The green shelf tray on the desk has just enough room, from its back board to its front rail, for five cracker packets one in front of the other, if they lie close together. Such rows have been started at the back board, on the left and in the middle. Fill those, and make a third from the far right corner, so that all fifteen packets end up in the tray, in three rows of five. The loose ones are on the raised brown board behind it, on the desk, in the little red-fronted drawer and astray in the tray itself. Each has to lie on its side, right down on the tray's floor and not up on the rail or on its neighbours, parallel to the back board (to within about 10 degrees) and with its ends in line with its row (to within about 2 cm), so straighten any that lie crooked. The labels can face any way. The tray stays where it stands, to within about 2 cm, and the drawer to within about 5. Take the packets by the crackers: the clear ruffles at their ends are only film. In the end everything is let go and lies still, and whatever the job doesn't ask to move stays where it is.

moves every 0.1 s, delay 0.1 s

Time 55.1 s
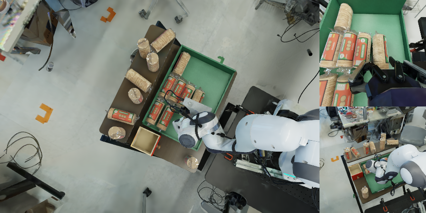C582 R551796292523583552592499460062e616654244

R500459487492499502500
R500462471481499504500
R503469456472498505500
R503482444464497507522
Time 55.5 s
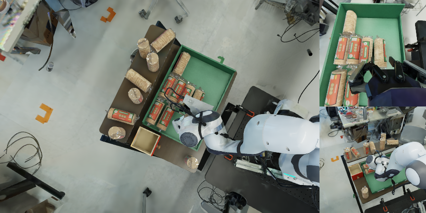C582 R549785289520587546592499461062e622648244

R502492439459496510522
R500497437458496512519
R498499438458496513510
R496498438458496514500
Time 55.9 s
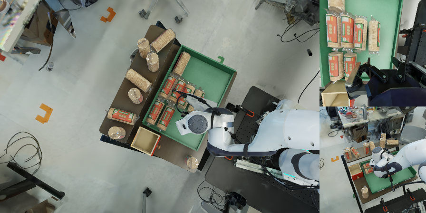C582 R549780273513599510594491466083e632641247

R494497438459496515500
R492495439459497516500
R490495440459497516500
R489496440459498516500
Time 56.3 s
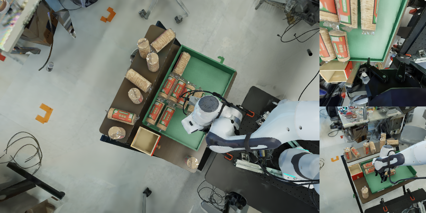C582 R549778256502595470596490474084e638640253

R487496441459498516500
R486496446462499515500
R484495451464499515500
R484494460470500513500
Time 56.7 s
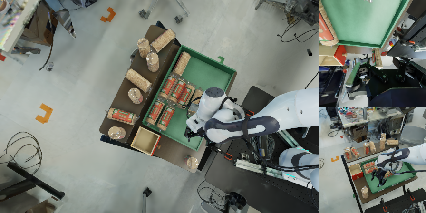C582 R550777240493579439598493480084e642645263

R483493467474501512500
R482492475479502510500
R482491481482502508500
R483491488487503506500
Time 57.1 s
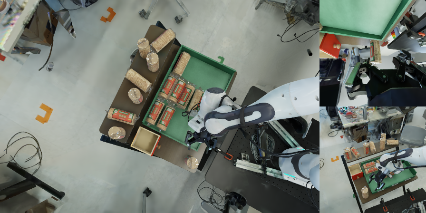C582 R550777232490566425598496483084e643651272

R483491493490503505500
R484491496492503504500
R486491498493503504500
R486492498494503504500
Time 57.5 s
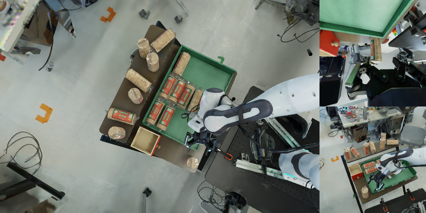C582 R549777229488561421599498483084e643654275

R487492498494503503500
R489494499495502503500
R493497499496501502500
R496499500
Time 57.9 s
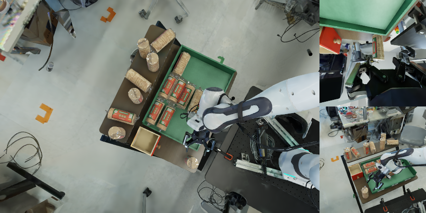C582 R546775229485557419598499481084e643655276

hold
hold
hold
hold
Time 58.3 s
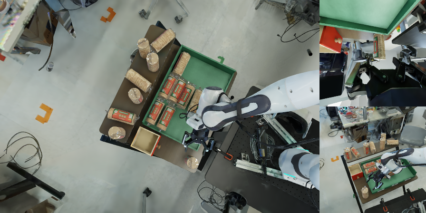C582 R545775229484555418598500481084e643657278

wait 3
R502500501
R500507491
R498513482
R496520471
R493527464
R492528466
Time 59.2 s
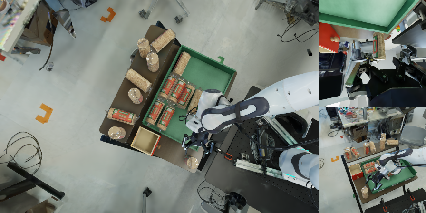C582 R545775226485555418598500482084e642658277

R492526471
R494520483
R496515493
R497512499
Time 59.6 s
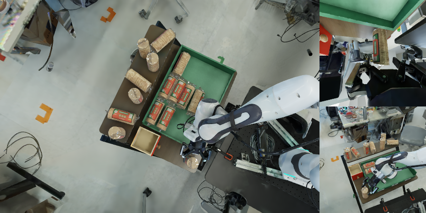C582 R544780216486554417599499483084e638661278

R498510501502502500500
R499508500
R499506498
R500503498501500500460
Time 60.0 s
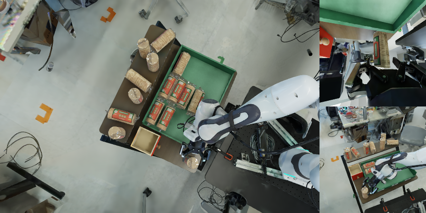C582 R543783216485555418598499481084e637662278

R500501498501500500460
R500500499500500500460
R501500500500500500460
R501499500500500500460
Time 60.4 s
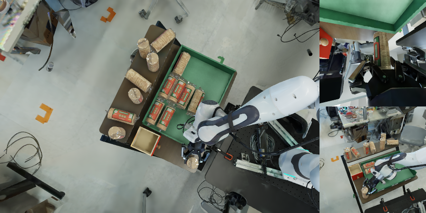C582 R543784215485556418598500481062e636663278

R501500501500500500460
R501490501500500500460
R501480501500500500460
R504464508504500498490
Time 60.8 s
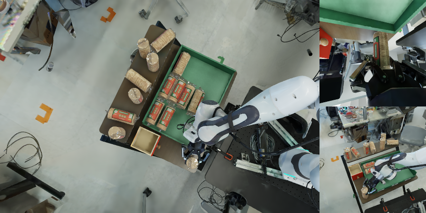C582 R543783215484556418598500481055e637662277

R508450515508500496490
R518451531519501491490
R529457544529501486490
R538471555537502482490
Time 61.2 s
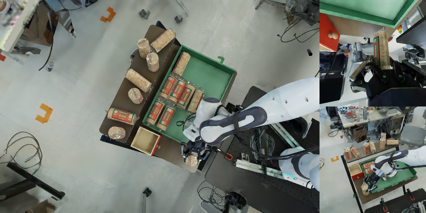C582 R541775220483562423598500479055e640654272

R544482561542502480490
R546493564545502479490
R545500566546503480490
R541506566546505482490
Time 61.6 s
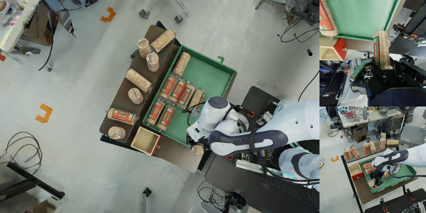C582 R550771237494587451597494477055e644638254

R538511566546506484490
R535514566545507486490
R533516565544507488490
R530516563543507490490
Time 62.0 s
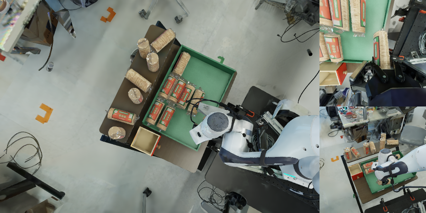C582 R559774254507599489595490471055e644633243

R527515562542507491490
R522518557539506492490
R518523553535506492490
R506531543526505495490
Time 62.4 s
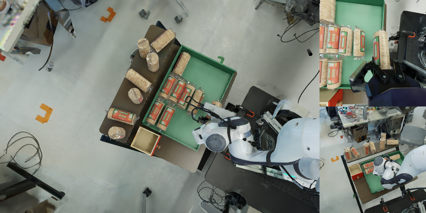C582 R569780273519592533593495463055e639635242

R494537535519504497490
R486537527512503499490
R483535522508502499490
R482527518506502500490
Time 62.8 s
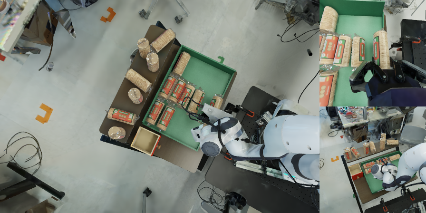C582 R571789280522586547592497460055e631641245

R482520516506502500490
R482513514506501500490
R482508513506501500490
R484505512506501500490
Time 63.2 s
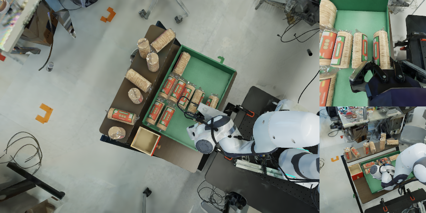C582 R567796282523585547592497460055e625647248

R485503512506501500490
R490502511506501500490
R493501511505501500490
R495501510505501500490
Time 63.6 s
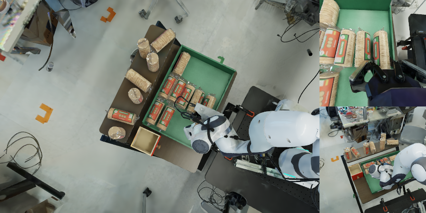C582 R564797283523585547592497460055e623649249

R496500510505501500490
R497500510505501500490
R497500510505501500490
R497500508504501500490
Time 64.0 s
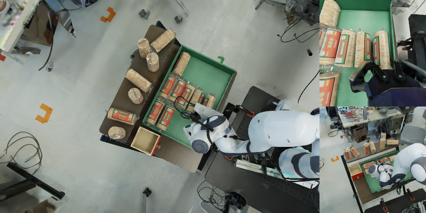C582 R563796283523584548592498460055e623649249

R498501506503501500490
R498501503
hold
hold
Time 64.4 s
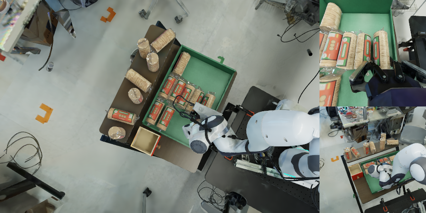C582 R563797285524583551591499459055e622650249

hold
hold
hold
R502499499500500500514
R503499498500500501508
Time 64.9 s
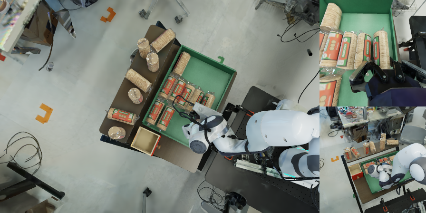C582 R562797285524583551591499459055e622650249

R503490498500500500508
R503481498
R496463497500501504500
R490447494500503507500
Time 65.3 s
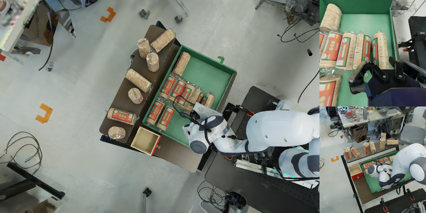C582 R563796285524582551591499458062e622649249

R473441488500508516521
R460443481500512523521
R453454474499517529519
R449466471498519532509
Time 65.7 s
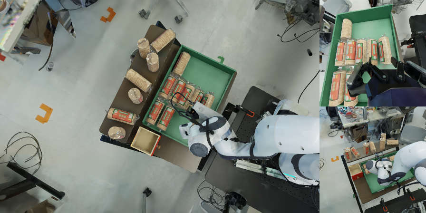C582 R555783285517583553588511454074e627644245

R447473470496521534500
R444476471494521534500
R442476474493521535500
R440475476493520535500
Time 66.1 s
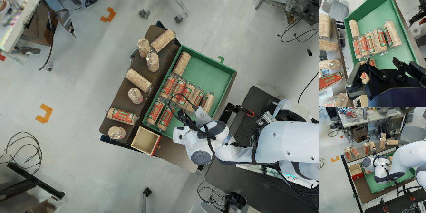C582 R538773277498586551569537438084e629641241

R439474478493520535500
R439474478492520534500
R438475478490519534500
R436477478488519534500
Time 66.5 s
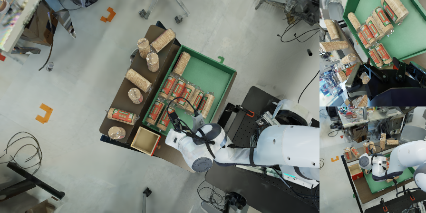C582 R520765270478585548538553424084e628641239

R435480478486518534500
R434482478485518533500
R434483478483517533500
R433482478482516533500
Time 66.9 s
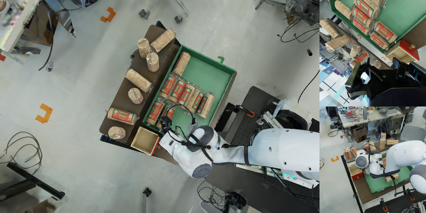C582 R500755262456578545499550413084e624643237

R433482478481515532500
R433482479480514531500
R437484480481512529500
R442487482482510526500
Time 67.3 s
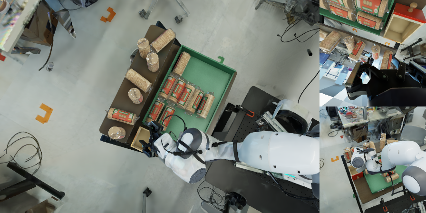C582 R482747255439567542470530409084e618648235

R452491485484507521500
R461495488486505517500
R469497491488503513500
R476499493490501510500
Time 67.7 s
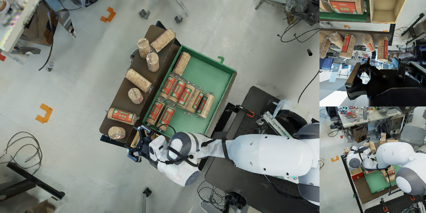C582 R469743251430559540458511410084e613653234

R484501495493500506500
R490503497495499503500
R495505497497498501500
R498505498498498500500
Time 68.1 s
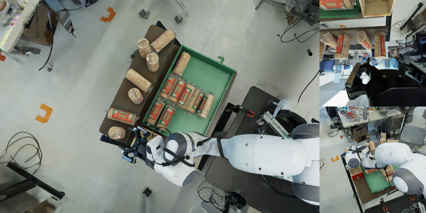C582 R464741250426555539454502411084e611656234

R499505498498497500500
R499505498498497500500
R500505499
R500504500
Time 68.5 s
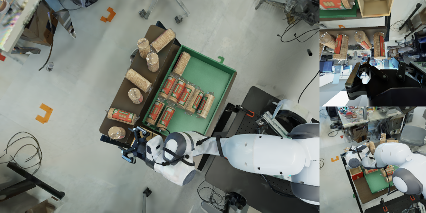C582 R463742249426555537455501411084e610656234

R500502500
hold
hold
hold
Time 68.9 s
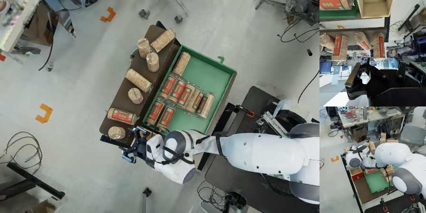C582 R463743249425556536457500410084e610657234

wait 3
R492506504
R484512508
R475520513
R469526516
R469525514
R471522512
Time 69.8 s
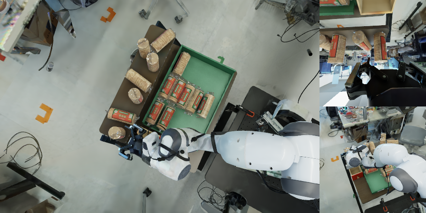C582 R458747252425555537456500410084e606663236

R478514507
R485507503
R491502500
R495499499
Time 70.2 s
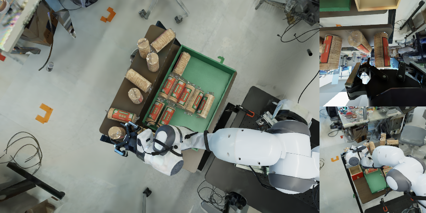C582 R453752255425555537456500410084e602671237

R497499499
R498500499
R499501499499500498460
R499502500500500498460
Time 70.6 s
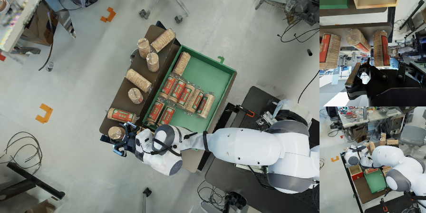C582 R452751255425555536456499410082e602672237

R500502501500500499460
R500502501500501500460
R500501501500501500460
R500501501500501500460
